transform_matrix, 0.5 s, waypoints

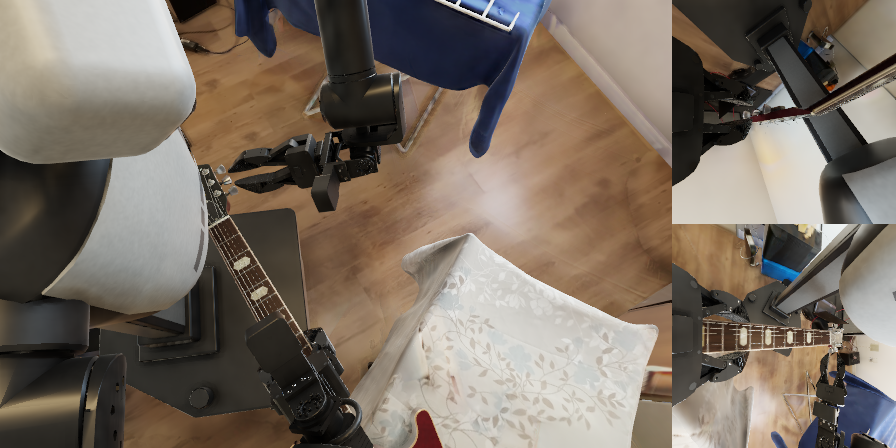R 176 -176 28, -21 45 -87, 90 44 1, 51. L 100 151 -46, -95 5 -30, -24 51 83, 24. Camera 241 -220 749, 4 30 -95, 99 -13 0
right matrix: -0.385 0.898 -0.214 0.176 0.778 0.441 0.448 -0.176 0.496 0.006 -0.868 0.028; gripper: 0.051
left matrix: -0.194 -0.236 -0.952 0.100 -0.858 0.512 0.049 0.151 0.476 0.826 -0.302 -0.046; gripper: 0.024

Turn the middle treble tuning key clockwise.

right matrix: -0.386 0.898 -0.213 0.177 0.778 0.441 0.448 -0.176 0.496 0.007 -0.868 0.028; gripper: 0.010
left matrix: -0.187 -0.240 -0.953 0.090 -0.859 0.510 0.040 0.147 0.477 0.826 -0.301 -0.046; gripper: 0.000
